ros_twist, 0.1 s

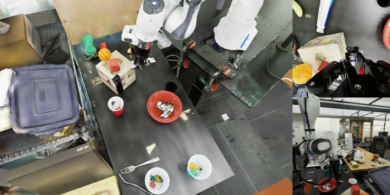R 414 -201 199, 9 -18 -98, 14 98 -17, 24. Camera 766 242 945, -31 -34 -89, -74 68 0

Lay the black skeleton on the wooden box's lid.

twist: {linear: {x: 0.014, y: -0.076, z: 0.014}, angular: {x: -0.05, y: -0.04, z: 0.35}}
gripper: {position: 0.000}
